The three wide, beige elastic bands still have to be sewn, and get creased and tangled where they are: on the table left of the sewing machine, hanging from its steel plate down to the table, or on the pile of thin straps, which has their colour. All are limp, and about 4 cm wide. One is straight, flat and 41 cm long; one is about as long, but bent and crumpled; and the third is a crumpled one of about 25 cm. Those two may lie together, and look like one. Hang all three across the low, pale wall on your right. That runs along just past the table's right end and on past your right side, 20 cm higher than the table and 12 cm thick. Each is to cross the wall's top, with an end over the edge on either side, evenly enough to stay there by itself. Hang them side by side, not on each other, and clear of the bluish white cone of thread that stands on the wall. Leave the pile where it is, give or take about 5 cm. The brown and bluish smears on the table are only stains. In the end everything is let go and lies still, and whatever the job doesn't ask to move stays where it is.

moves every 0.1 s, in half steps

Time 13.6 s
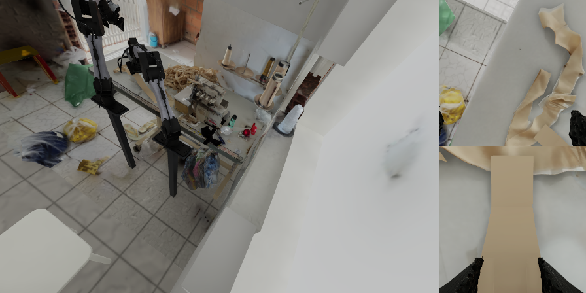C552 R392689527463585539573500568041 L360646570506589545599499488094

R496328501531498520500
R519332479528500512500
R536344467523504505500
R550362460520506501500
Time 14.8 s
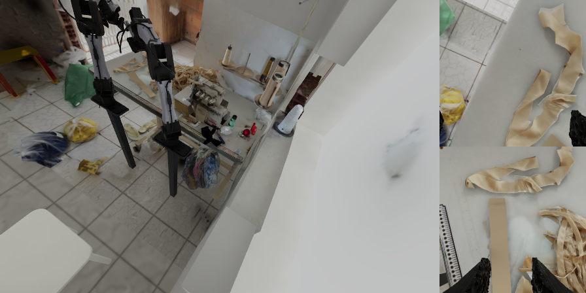C552 R408642511463575555576491564032 L360646570506589545599499488094

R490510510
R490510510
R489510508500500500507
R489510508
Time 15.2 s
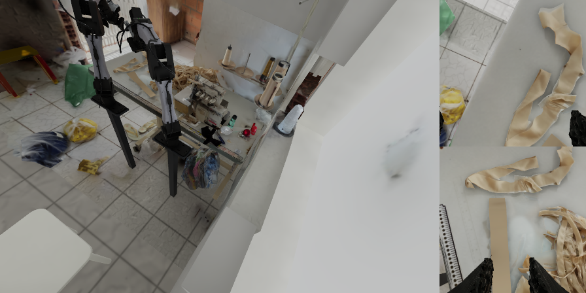C552 R408642511463575555576491564029 L360646570506589545599499488094

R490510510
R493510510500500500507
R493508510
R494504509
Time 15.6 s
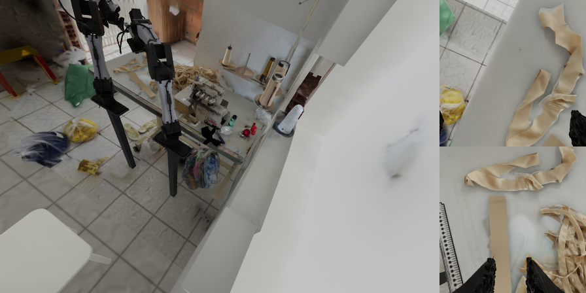C552 R408644512464576554576491564025 L360646570506589545599499488094

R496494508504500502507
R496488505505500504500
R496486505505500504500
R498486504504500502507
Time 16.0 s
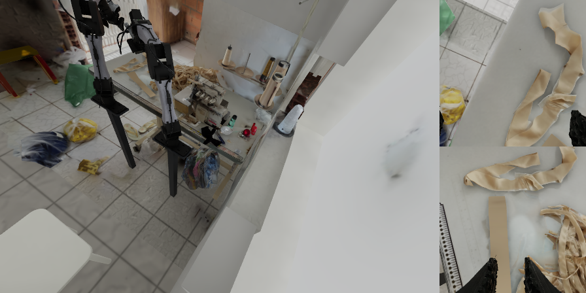C552 R408645512464576554576491564022 L360646570506589545599499488094

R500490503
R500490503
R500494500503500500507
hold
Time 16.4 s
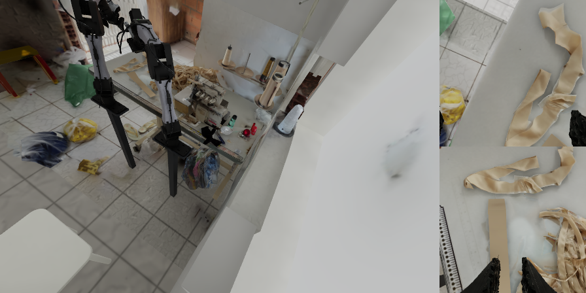C552 R407644513463575555576491564018 L360646570506589545599499488094

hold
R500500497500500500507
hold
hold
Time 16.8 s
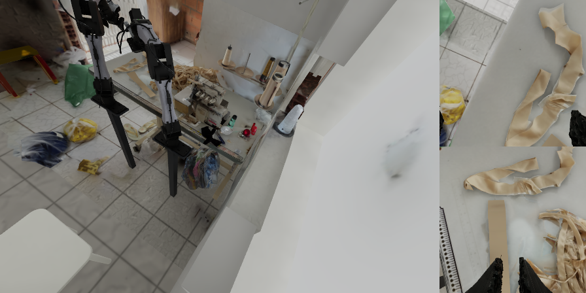C552 R407643513463575555576490564015 L360646570506589545599499488094

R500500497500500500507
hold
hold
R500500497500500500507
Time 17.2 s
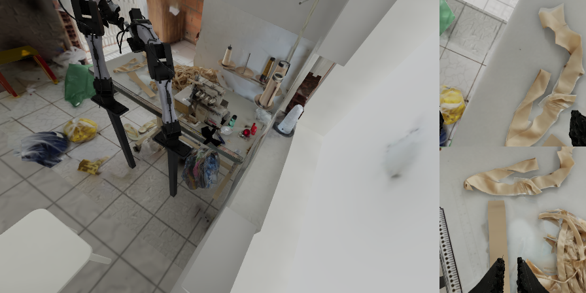C552 R407643513463575555576490564012 L360646570506589545599499488094

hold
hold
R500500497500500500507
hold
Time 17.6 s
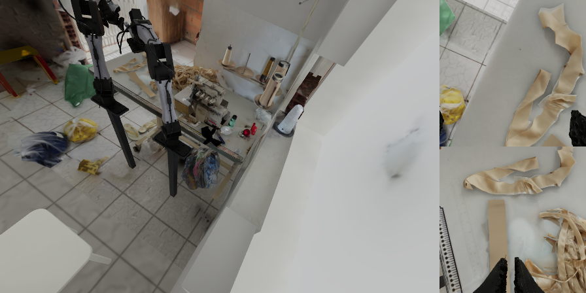C552 R407644513463575555576491564008 L360646570506589545599499488094

hold
R500496497500500500507
R500496497
R500496497
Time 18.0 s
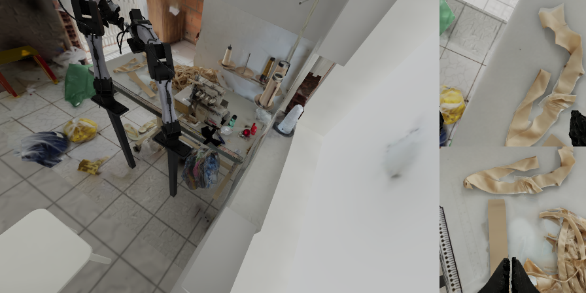C552 R407644513463575555576491564005 L360646570506589545599499488094

R500496497500500500507
R500496497
R502496499
R502496499500500500507
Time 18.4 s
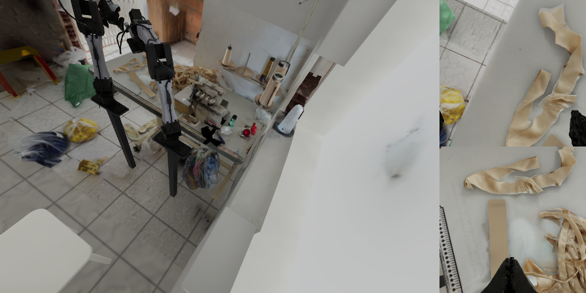C552 R407644513463575555576491564002 L360646570506589545599499488094

R502496499
R502496499
R502496499500500500507
hold
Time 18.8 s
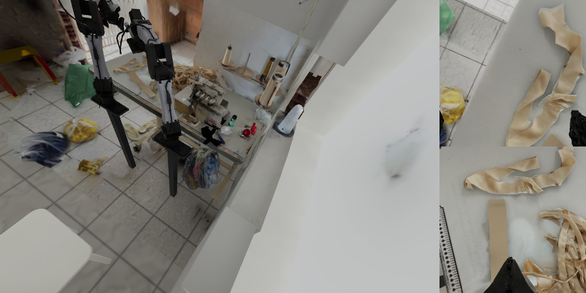C552 R407644513463575555576491564000 L360646570506589545599499488094

R490522507498498501540
R478550518496496501540
R470576526494496502540
R462600537491494501531
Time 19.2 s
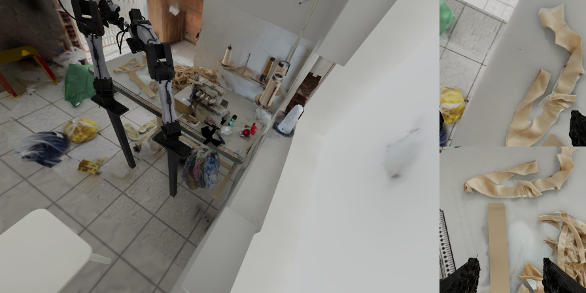C552 R406644514462574556576490564056 L360646570506589545599499488094

R454628540486494500521
R451644542483492500506
R452644539483492500500
R451632537486492500500
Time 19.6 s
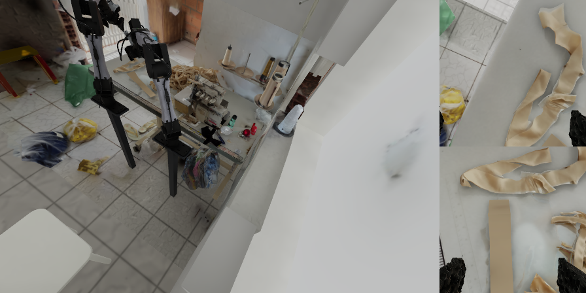C552 R401660519462577551574493566070 L360646570506589545599499488094

R452618536488492504500
R459590532491494504500
R462574529495494506500
R465562527496496505500
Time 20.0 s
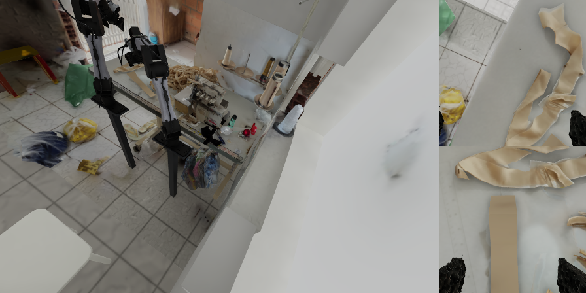C552 R398670522461579547573496568070 L360646570506589545599499488094

R465564527496496505500
R467570523493496505500
R472572520492496503500
R474568516491496501500
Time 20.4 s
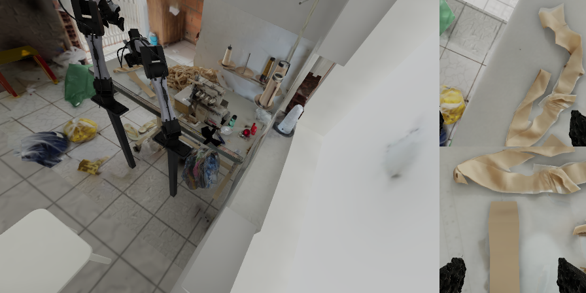C552 R395674524460579547573496569070 L360646570506589545599499488094

R476562515492496503500
R478560513492496503500
R479562512492496503500
R478564513491496501500
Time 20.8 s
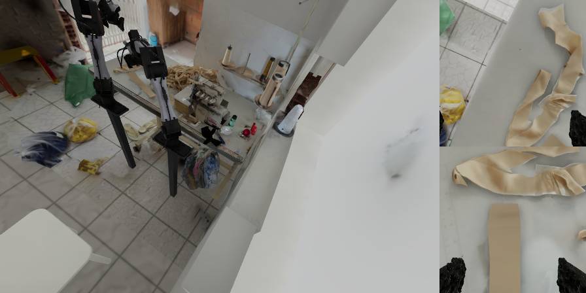C552 R394676525459579546572497569070 L360646570506589545599499488094

R481560511491496501500
R483556507491498501500
R487552502491498501500
R487552502493498500500
R487552502493498500500
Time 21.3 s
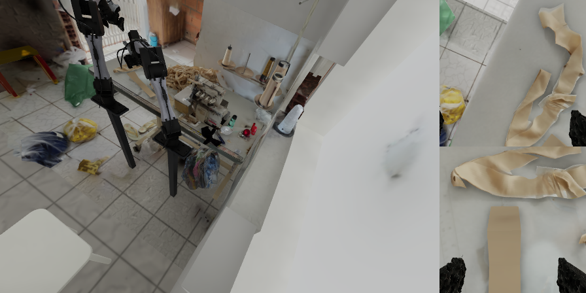C552 R393677526459579546572497569070 L360646570506589545599499488094

R488552504493498500500
R490548503493498500500
R494536502493498500500
R497514502
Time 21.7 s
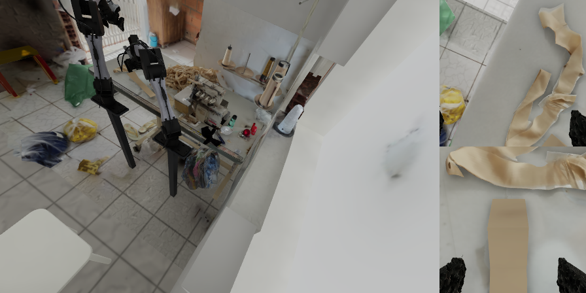C552 R392684526459581542571499570070 L360646570506589545599499488094

R498494504
R501488502
R503494500
R504496499
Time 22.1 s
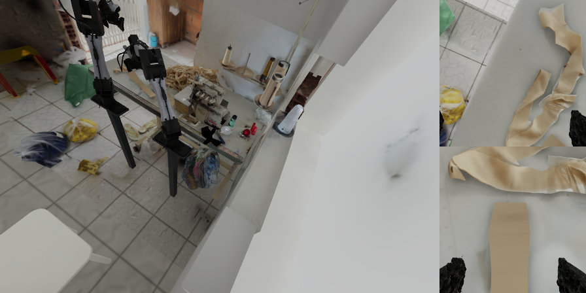C552 R391684526458580542571500571070 L360646570506589545599499488094

R504498499
R504498499
R502496499
R502498499
R502496499
R503498500
R502498499
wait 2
R488522511
R477546523
R479550522
R482570515
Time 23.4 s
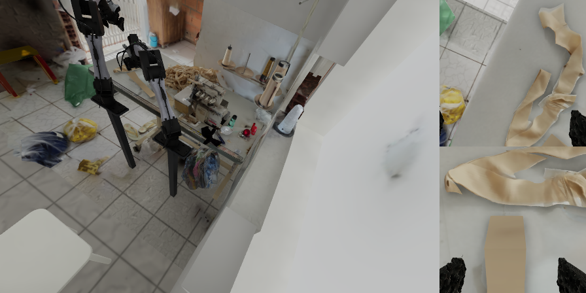C552 R389685530457579544571500570070 L360646570506589545599499488094

R481574511
R477558516
R478550513
R481546511
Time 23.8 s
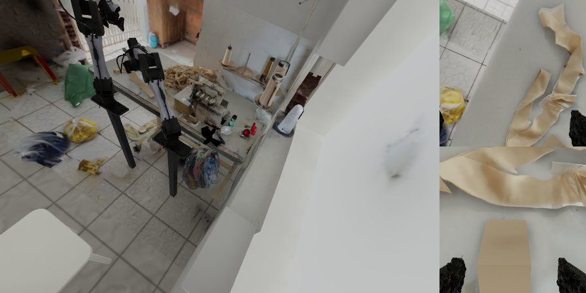C552 R387691532457579543571500570070 L360646570506589545599499488094

R484546509
R489542505
R494540499
R498534497498502497495
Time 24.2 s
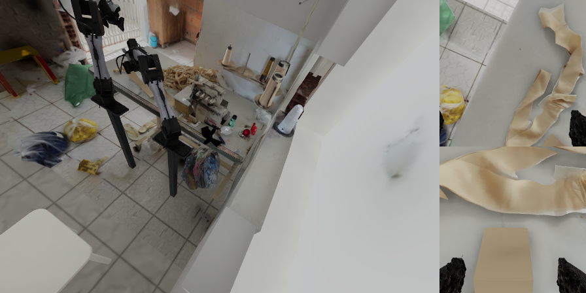C552 R385692533456579543571500570069 L360646570506589545599499488094

R498532497498502497495
R498532497498500497492
R498532497499500496492
R498532497499500496492
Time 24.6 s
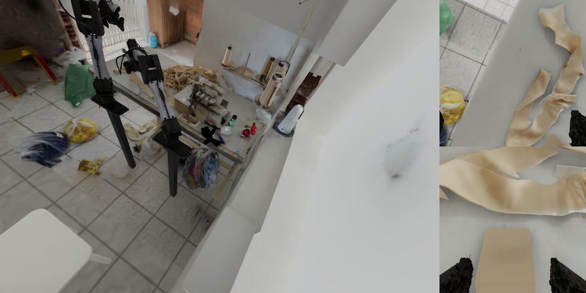C552 R385693533456579543571501570058 L360646570506589545599499488094

R500528497499500496492
R503522498498500497492
R506514501498502497492
R507506503500502497492
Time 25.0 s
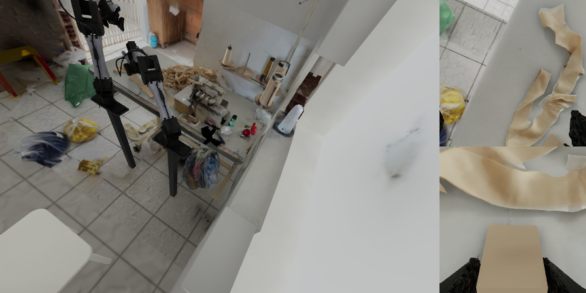C552 R384697532457580542571501571046 L360646570506589545599499488094

R505500504502502499492
R504494502502500499492
R503494500500500500492
R503494500500500500495
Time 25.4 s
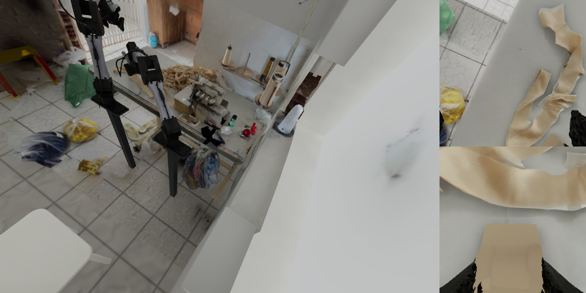C552 R384697533457580542571500571041 L360646570506589545599499488094

R503494500500500500495
R507466495501500502506
R510438490
R514412485
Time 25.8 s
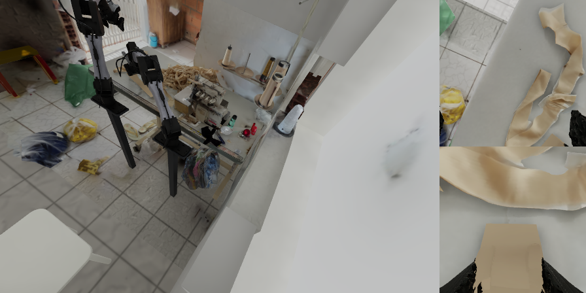C552 R385697532458580542571501570041 L360646570506589545599499488094

R515386480504500502500
R520360476505500504500
R521344478509500506500
R528342473511500505500
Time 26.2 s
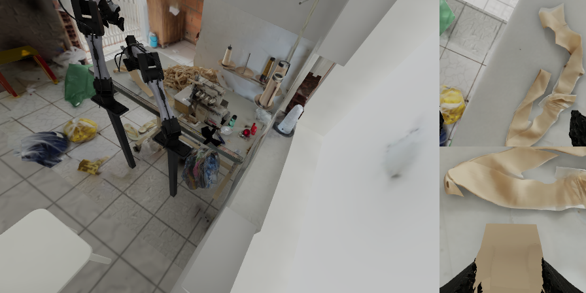C552 R386685530457580543571500570041 L360646570506589545599499488094

R534354469510502503500
R549364458510504500500
R557366452510506497500
R566362448514508495500
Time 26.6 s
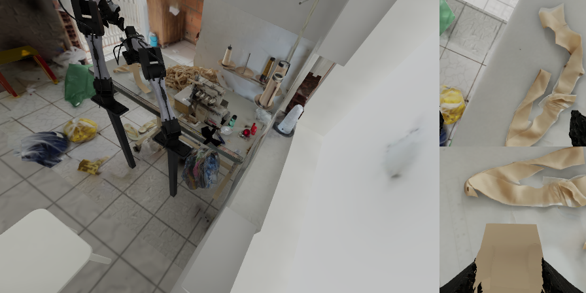C552 R391670524458578546572498569041 L360646570506589545599499488094

R570354450517508496500
R577358446517508496500
R583366444515510494500
R589380439513510494500
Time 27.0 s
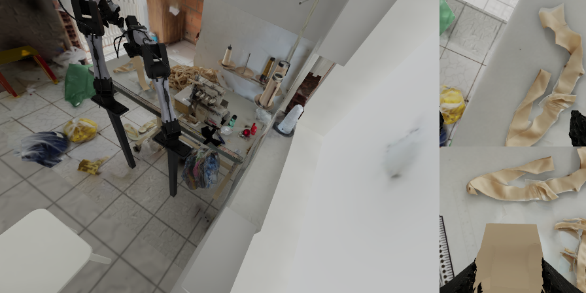C552 R400653517462576553575492566041 L360646570506589545599499488094

R593390434510510493500
R601400428507510493500
R606402425504512492500
R602412426501512494500
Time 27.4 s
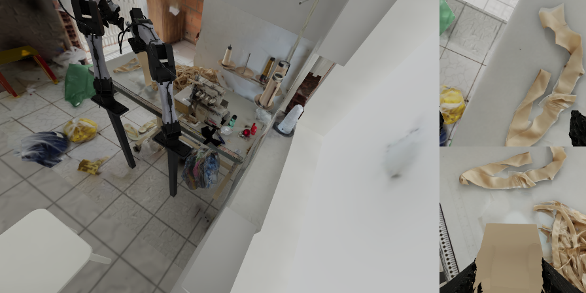C552 R413640509467575557579489560041 L360646570506589545599500488094

R596424427499512496500
R586440432497510495500
R584450431494510495500
R584450431495512496500
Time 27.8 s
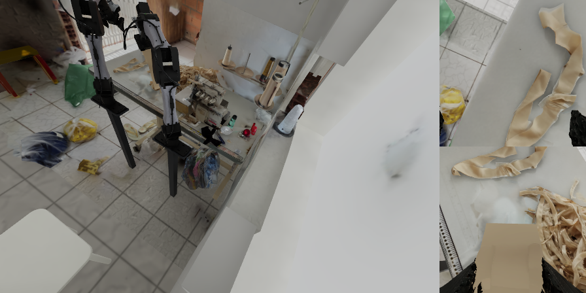C552 R424632502471576558582488556041 L360646570506589545599500488094

R582452429495512496500
R583448427496512498500
R583446427496512498500
R578452430494512499500
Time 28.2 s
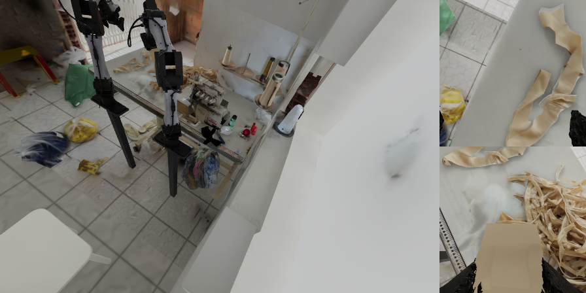C552 R435626494476577558586489550041 L360646570506589545599500488094

R559462441496510498500
R548462446497508500500
R541460451500508500500
R543454453501508502500
